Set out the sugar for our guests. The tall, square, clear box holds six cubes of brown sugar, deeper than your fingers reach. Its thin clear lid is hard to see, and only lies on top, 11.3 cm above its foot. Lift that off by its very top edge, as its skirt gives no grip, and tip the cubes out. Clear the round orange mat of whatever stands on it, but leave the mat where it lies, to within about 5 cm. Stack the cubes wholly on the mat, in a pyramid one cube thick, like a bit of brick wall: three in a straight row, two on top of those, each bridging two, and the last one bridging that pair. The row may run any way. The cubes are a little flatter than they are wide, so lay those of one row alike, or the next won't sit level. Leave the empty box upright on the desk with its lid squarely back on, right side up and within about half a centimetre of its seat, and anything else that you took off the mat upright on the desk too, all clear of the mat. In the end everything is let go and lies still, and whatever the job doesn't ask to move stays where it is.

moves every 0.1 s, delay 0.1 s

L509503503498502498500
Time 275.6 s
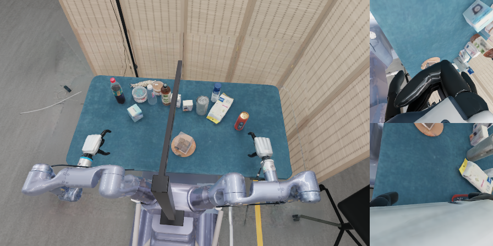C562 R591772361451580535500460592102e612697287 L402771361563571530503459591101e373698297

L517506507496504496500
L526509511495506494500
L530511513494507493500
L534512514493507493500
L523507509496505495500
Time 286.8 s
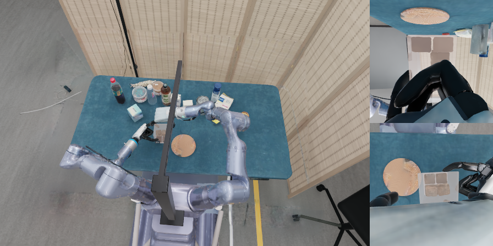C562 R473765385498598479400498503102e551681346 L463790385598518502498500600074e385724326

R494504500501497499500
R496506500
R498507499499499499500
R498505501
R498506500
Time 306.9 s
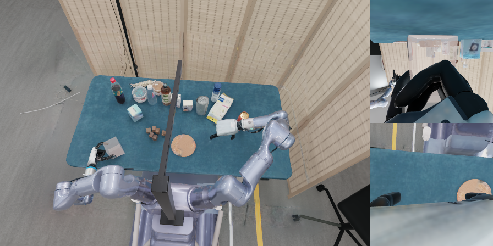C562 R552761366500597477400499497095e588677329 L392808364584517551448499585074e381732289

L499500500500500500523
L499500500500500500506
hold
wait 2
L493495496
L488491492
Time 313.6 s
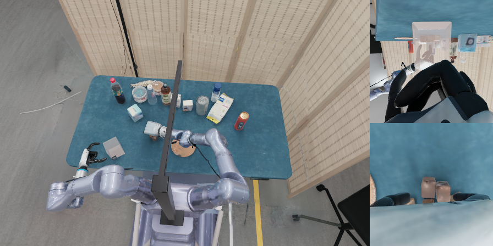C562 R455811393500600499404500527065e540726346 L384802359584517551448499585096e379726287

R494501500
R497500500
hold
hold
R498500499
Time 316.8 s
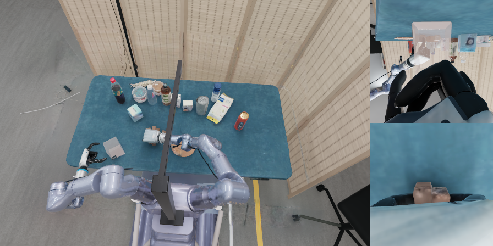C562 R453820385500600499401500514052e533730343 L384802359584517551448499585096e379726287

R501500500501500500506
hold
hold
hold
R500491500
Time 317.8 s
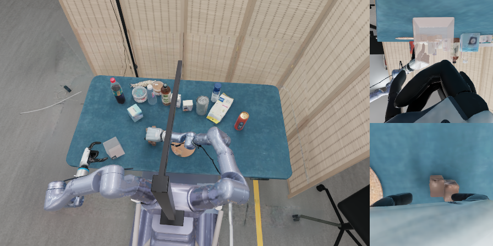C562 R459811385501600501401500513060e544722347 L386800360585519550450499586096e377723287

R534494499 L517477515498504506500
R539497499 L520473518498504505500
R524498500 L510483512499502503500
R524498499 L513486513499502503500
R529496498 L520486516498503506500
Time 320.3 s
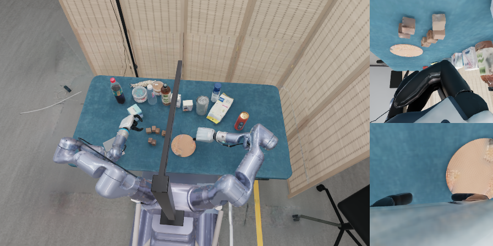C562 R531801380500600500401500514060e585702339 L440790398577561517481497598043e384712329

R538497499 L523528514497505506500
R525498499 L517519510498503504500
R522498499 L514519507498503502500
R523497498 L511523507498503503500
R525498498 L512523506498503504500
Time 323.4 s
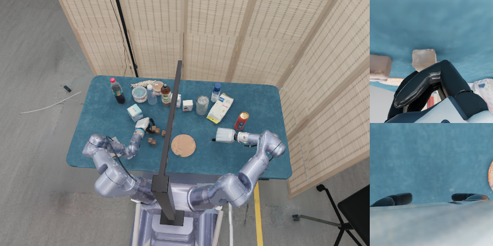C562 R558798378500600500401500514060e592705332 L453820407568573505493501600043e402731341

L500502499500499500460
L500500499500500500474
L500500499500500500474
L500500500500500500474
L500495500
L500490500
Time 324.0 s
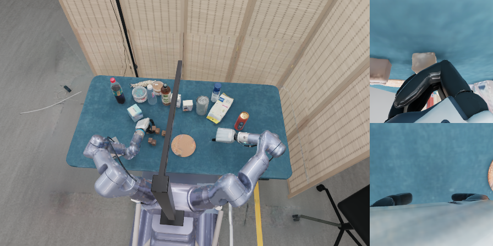C562 R558798378500600500401500514060e592705332 L453821407568573505492501600030e403731341

L499478502
L498470503
L498474504
L497481503
L498490502
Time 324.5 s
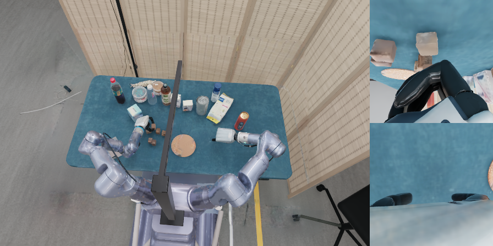C562 R558798378500600500401500514060e592705332 L453812407568573504492501600030e400725343

L499495503
L499498502
L500498502
L499498502
L499498502
L500499501
hold
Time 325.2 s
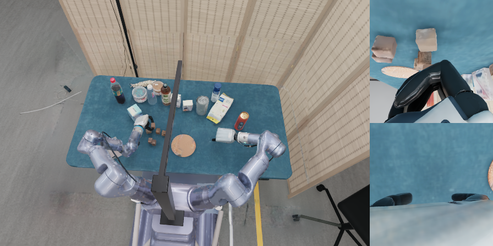C562 R558798378500600500401500514060e592705332 L453810407568573505492501600030e400723343

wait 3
L503500498502502502490
L506500496504504504490
L512501491507508507490
L515501488509511510490
L518502486510512511490
L518501487510512512490
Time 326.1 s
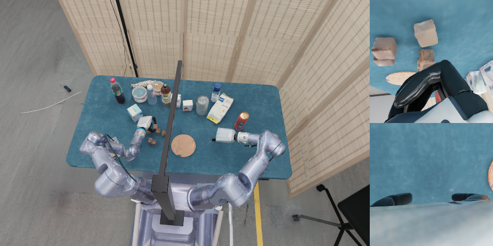C562 R558798378500600500401500514060e592705332 L457810404559580507505488599030e402727343

L518501487510513512490
L518500488511513511490
L517501488511512511490
L518501487511512512490
L518501487511513512490
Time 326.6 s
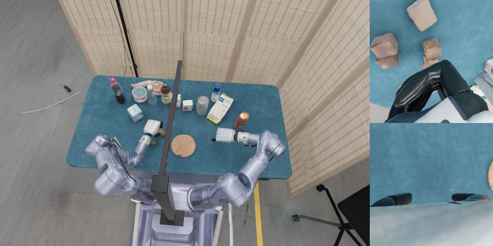C562 R558798378500600500401500514060e592705332 L466810398543589512531473591030e407733343

L519500487510513511490
L518500488510512511490
L518500488511512511490
L518501487511513512490
L518501487511513512490
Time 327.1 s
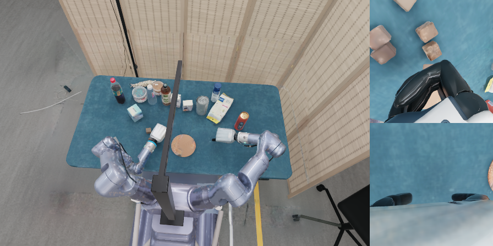C562 R558798378500600500401500514060e592705332 L474810392528593523556465575030e413738343

L518501487510513511490
L518501487510512511490
L518501487511512511490
L518501487511513511490
L518502487510513512490
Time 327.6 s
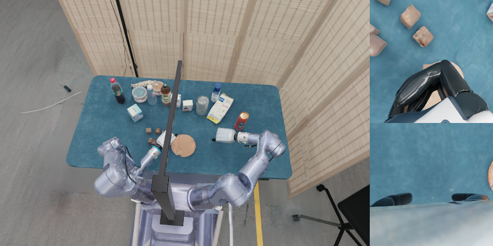C562 R558798378500600500401500514060e592705332 L482810385515591538578465553030e419742343

L518502488510513512490
L518503487510513511490
L517504487510512511490
L517504487510512512490
L517505487510513512490
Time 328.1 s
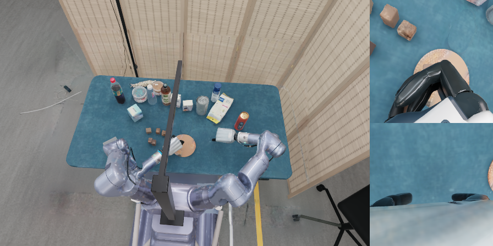C562 R558798378500600500401500514060e592705332 L490811379507584553593475528030e425743344

L517507488510513512490e505503499
L517508488511513512490e504504498
L515510488510513511490
L515512488510513512490
L512516490508510510490
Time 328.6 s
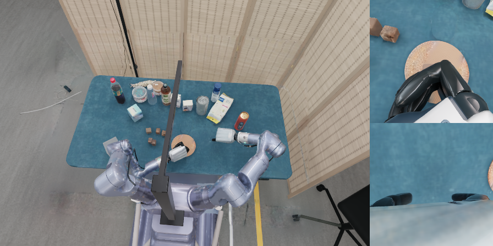C562 R558798378500600500401500514060e592705332 L498814374504573568600492502030e429744343

L509520492505507506490
L504517496502503503490
L502512497e495508491
L500505498500500500521e493505494
L499502499500500500521
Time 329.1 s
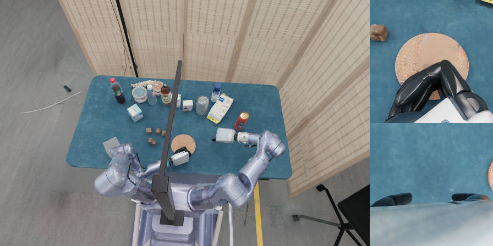C562 R558798378500600500401500514060e592705332 L501821371505568573600500494030e431748340

L499501499500500501517
L500501500500500501505
hold
hold
hold
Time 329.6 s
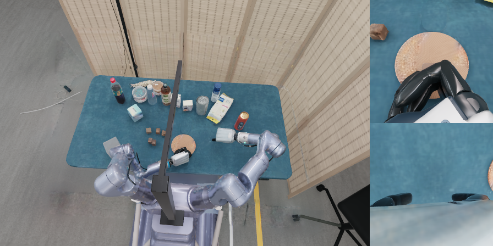C562 R558798378500600500401500514060e592705332 L501821371505568573600500493039e431748340

L499490498
L499480496
L500474497
L499474498
L499484499e489491505
L499495500e492497500
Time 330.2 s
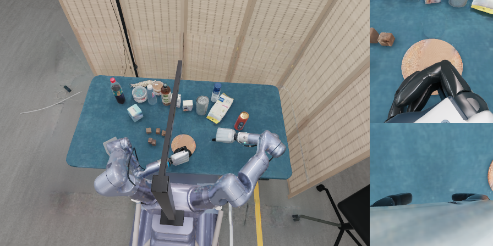C562 R558798378500600500401500514060e592705332 L501812369504568573600501493039e428742345

L499500500
hold
hold
L498500502498498499500
L495500504497495497500
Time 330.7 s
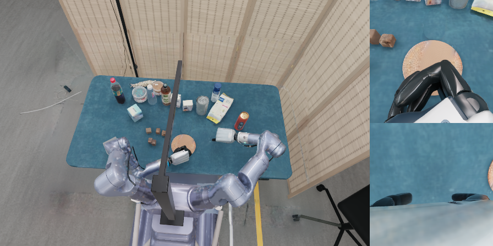C562 R558798378500600500401500514060e592705332 L501811369504568573600500494039e426742345

L490501508495489495500
L487501510493486494500
L485501511492484493500
L484500512492483493500
L485501512491483493500
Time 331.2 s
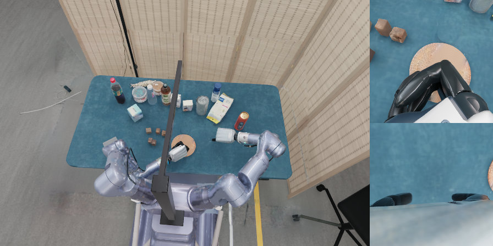C562 R558798378500600500401500514061e592705332 L495811374496576565599492515040e423744342

L485501511491483493500e489507489
L484501511492483493500e489507489
L484502511491484492500
L485501511491484492500
L484500512492483493500
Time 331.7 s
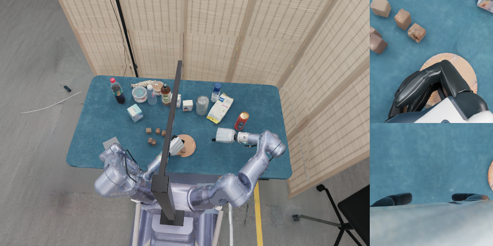C562 R558798378500600500401500514061e592705332 L488811381489586550588485545040e419747338

L484501513492483494500
L485502512491483493500
L485501511491483493500
L485501511492483493500
L485501511492484492500
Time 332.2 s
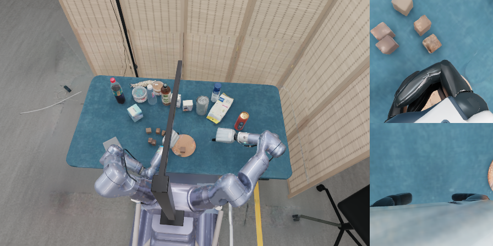C562 R558798378500600500401500514061e592705332 L480811388486593533569485571040e418748336

L485502511491484492500
L484501511491483493500
L484501512492483493500
L486501511492484493500e505495508
L488501509492486494500e506493511
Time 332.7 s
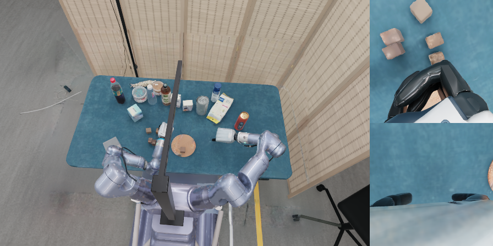C562 R558798378500600500401500514061e592705332 L472812394491598515544490589040e418748336

L491500508495490496500
L493500506496492497500
L493501505496493497500
L494500505497493497500
L494500505497494498500e503492509
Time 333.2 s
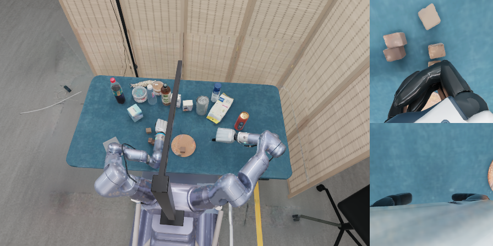C562 R558798378500600500401500514061e592705332 L468812398496600505528496596040e420747339

L495500504497495498500e504491511
L494500504498495499500
L494500504498495498500
L496500503498496498500
L498500501e502495506
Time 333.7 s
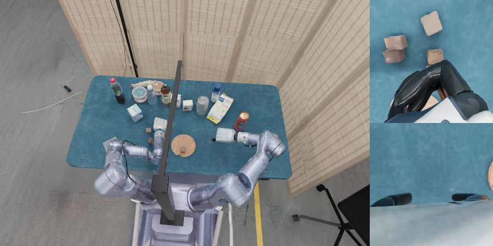C562 R558798378500600500401500514061e592705332 L465812400499600500519500598040e421744341

Le502495505
hold
hold
hold
L504502500
L509504500
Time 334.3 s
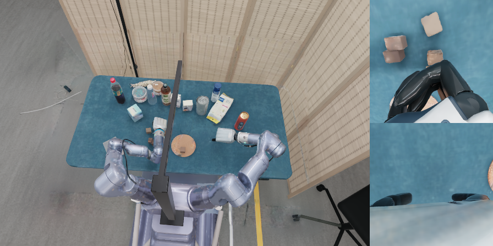C562 R558798378500600500401500514061e592705332 L465812401500600500518500598040e422743343

L515511499
L518516498
L513519498e519502504
L507520498e514499504
L501515499
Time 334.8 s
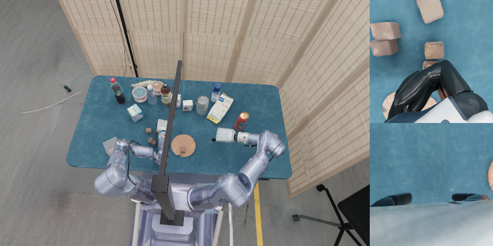C562 R558798378500600500401500514061e592705332 L470819400500600500518500598040e428745343

L502510499
L503505499500501500460
L502502499500500500460
L501501499500500500475
L501501500500500500474e502497503
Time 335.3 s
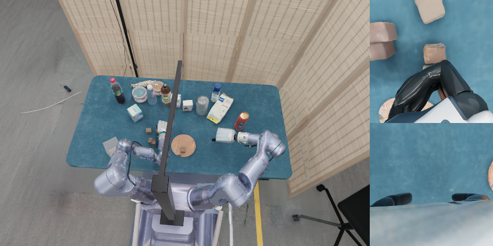C562 R558798378500600500401500514061e592705332 L470822400499600500518500598030e430745343

L501501500500500500474e502497503
L501495499
L500490499
L499479501
L499472502
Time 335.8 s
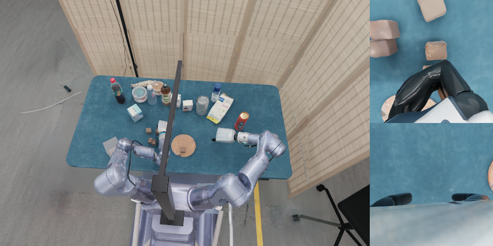C562 R558798378500600500401500514061e592705332 L471820399499600499518501598030e430744344

L499475503e497481514
L499483502e499483513
L499491502
L500496501
hold
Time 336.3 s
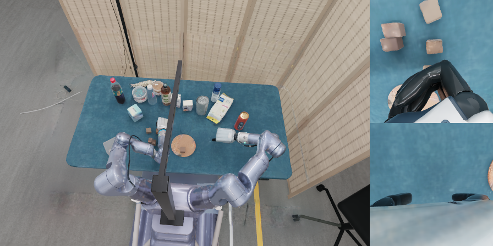C562 R558798378500600500401500514061e592705332 L471811400499600500518500598030e429738348

hold
hold
hold
hold
hold
hold
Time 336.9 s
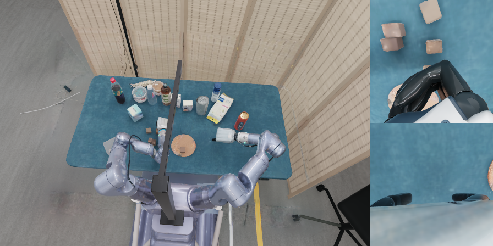C562 R558798378500600500401500514061e592705332 L471811400499600500518500598030e429738348

L502500499500504500490
L505500498500507500490
L509501496500512500490
L513501494500517499490
L514501493500520500490
L513500494500520500490
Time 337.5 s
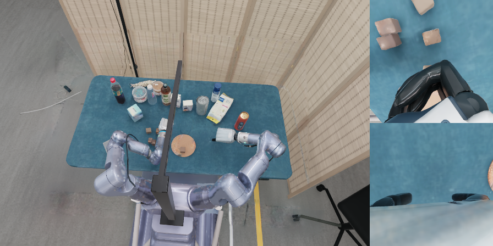C562 R558798378500600500401500514061e592705332 L476811397500600500538500593030e424735349

L514500493500520500490
L514500493500520500490
L515500493500520500490
L514500493500520501490
L514500493500521501490
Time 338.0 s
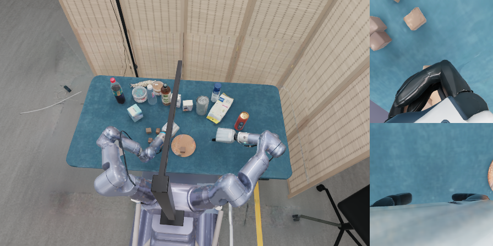C562 R558798378500600500401500514061e592705332 L483811393500600499567500574030e417728351

L514500493500521500490
L513500494501520500490
L513501494501520501490e495489502
L514502493501521501490e496491502
L514501494501522501490
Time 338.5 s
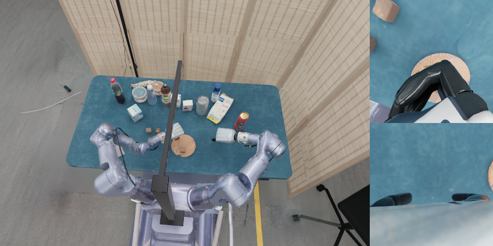C562 R558798378500600500401500514061e592705332 L491811389501600499589500546030e413722352

L513501493501521502490
L512501495502521502490
L513502494502521501490
L512504494504522502490
L513511491504521502490
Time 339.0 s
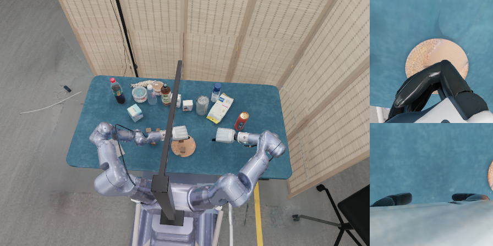C562 R558798378500600500401500514061e592705332 L498812385501600497599499513030e413721352

L513515492503518501490
L508518491502511501490
L505517492502505500490
L501514494
L500511496
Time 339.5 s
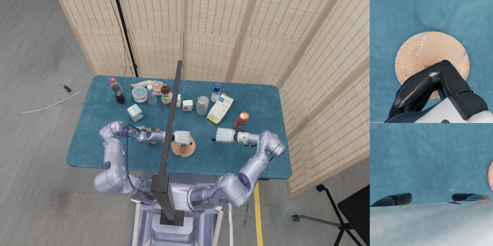C562 R558798378500600500401500514061e592705332 L502819382500600500600500494030e424721356

L500505498500500500522
L500502498500500500522
L500501499500500500518
L500501499499500500505
hold
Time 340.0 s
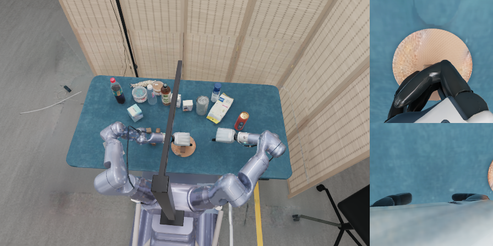C562 R558798378500600500401500514061e592705332 L502821381500600500600500494040e424723355

hold
hold
L500490500
L500480500
L500473503
L499473504
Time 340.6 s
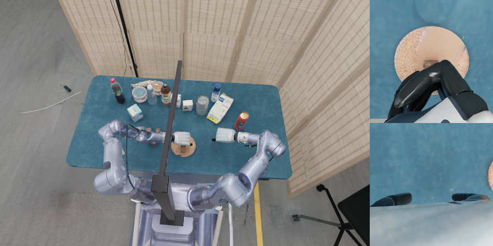C562 R558798378500600500401500514061e592705332 L502816380500600499600500493040e423720356

L499483503
L499494503
hold
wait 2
L496500500499497499500
L492500501498494498500
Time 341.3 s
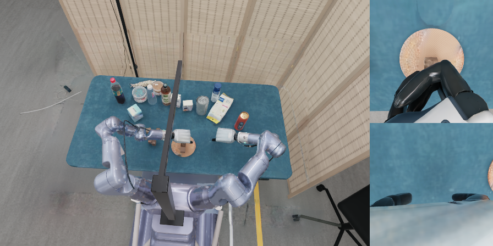C562 R558798378500600500401500514061e592705332 L502811381500600500600500494041e420715356

L485500501495488496500
L480500502493484494500
L476501502492482494500
L476501502493482494500
L477500502492481493500
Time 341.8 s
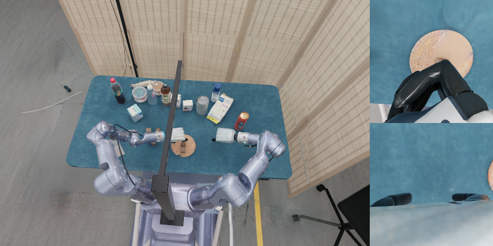C562 R558798378500600500401500514061e592705332 L494811382509599492598493517041e410719351

L476501501492481492500
L476500502492481493500
L477500502492482493500
L478500502492482492500
L476501502493481493500
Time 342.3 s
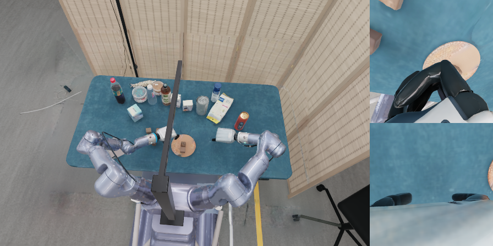C562 R558798378500600500401500514061e592705332 L482811383524595483587486548041e398724342

L477500502493481493500
L478500501492481492500
L477500501493482493500
L477500501493482493500
L477500502492482493500
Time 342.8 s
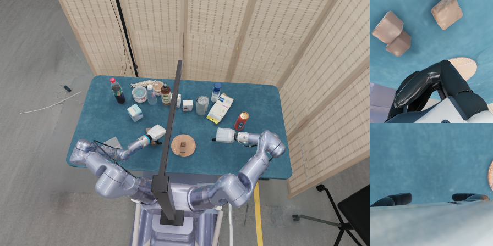C562 R558798378500600500401500514061e592705332 L471812384541589482565486574041e391727332

L476500503492482493500
L476500503493481493500
L476500502493481493500
L478500501493482493500
L480500501494484494500
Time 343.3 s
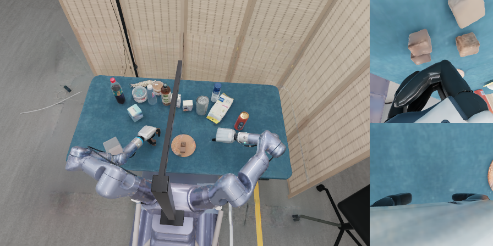C562 R558798378500600500401500514061e592705332 L460812385556581485537491592041e387728325

L485500501496489496500
L488500501497491497500
L489499502497491496500
L490500501497492497500
L491500501497494498500
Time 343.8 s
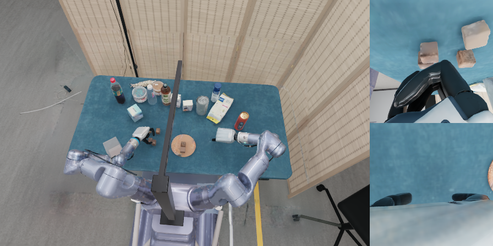C562 R558798378500600500401500514061e592705332 L453812386564576491519496598041e385729322

L493499501498494498500
L495499501499496498500
L496499500499497498500
L495500500498496498500
L493500501498495498500
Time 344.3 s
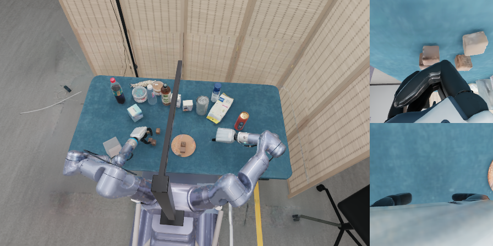C562 R558798378500600500401500514061e592705332 L450812386567574493511499599041e385729321

L495499501499497499500
L498499501
hold
hold
L500504501
L500510500
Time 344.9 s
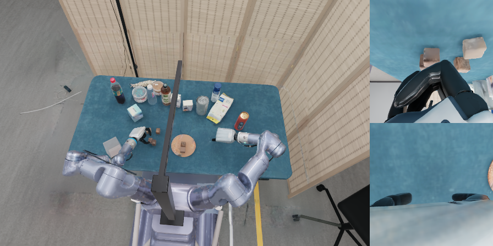C562 R558798378500600500401500514061e592705332 L449813386568573494508501600041e385729321

L501517499
L501522498
L501519498
L502513498
L502506499500500500460
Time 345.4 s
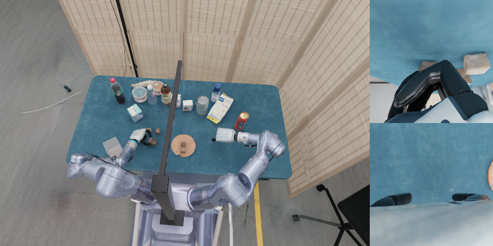C562 R558798378500600500401500514061e592705332 L448820386568573495508500600041e387734320

L501503499500500500460
L500501499500500500475
L500501499500500500475
L500501499500500500475
L500495499
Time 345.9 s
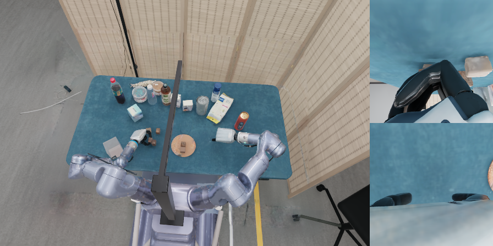C562 R558798378500600500401500514061e592705332 L449821386568573495508500600029e387734319

L500490500
L499480501
L499472502
L499475502
L498483502
